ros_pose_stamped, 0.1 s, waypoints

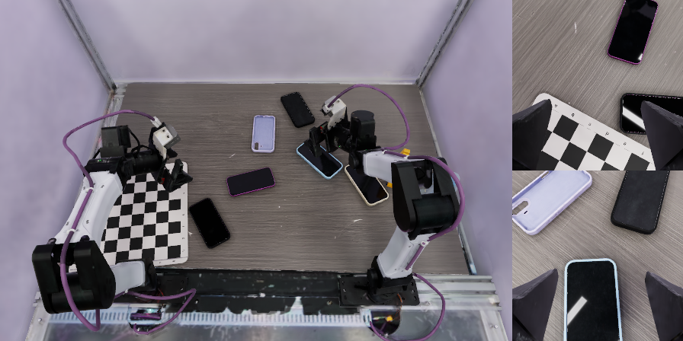R 447 -170 96, 72 57 -40, 62 -78 1, 89. L 297 221 166, 48 -71 -51, -82 -57 2, 89. Camera -175 -8 956, 50 3 -87, 1 -100 -2
right_pose: {position: {x: 0.4470, y: -0.1705, z: 0.0963}, orientation: {x: -0.787, y: -0.279, z: -0.521, w: 0.176}}
right_gripper: {position: 0.0887}
left_pose: {position: {x: 0.2971, y: 0.2208, z: 0.1656}, orientation: {x: 0.771, y: -0.399, z: 0.436, w: 0.237}}
left_gripper: {position: 0.0894}

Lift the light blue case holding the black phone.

right_pose: {position: {x: 0.4328, y: -0.1709, z: 0.0655}, orientation: {x: -0.800, y: -0.283, z: -0.496, w: 0.184}}
right_gripper: {position: 0.0896}
left_pose: {position: {x: 0.2978, y: 0.2225, z: 0.1649}, orientation: {x: 0.768, y: -0.403, z: 0.437, w: 0.236}}
left_gripper: {position: 0.0895}
